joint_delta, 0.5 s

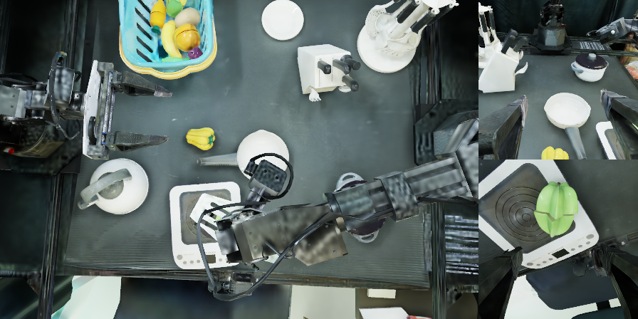R joints 19 30 -24 0 76 138, -188 32 129, -4 11 -99, -46 -88 -8, 70. L joints -3 -36 75 -5 -34 -2, -2 146 217, -1 -100 -10, -99 0 10, 70. Camera -119 21 706, 10 0 -99, 4 -100 0

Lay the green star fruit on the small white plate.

R490554537501423555500
